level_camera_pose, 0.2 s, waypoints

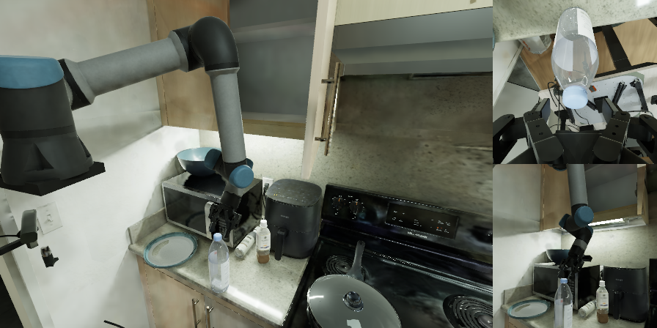R -106 525 735, -35 83 -44, 78 -1 -62, 64. Camera 789, 0 32 95, 100 0 0
R473631434465583456578499438064

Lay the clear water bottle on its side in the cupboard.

R473633433465583456578499438024
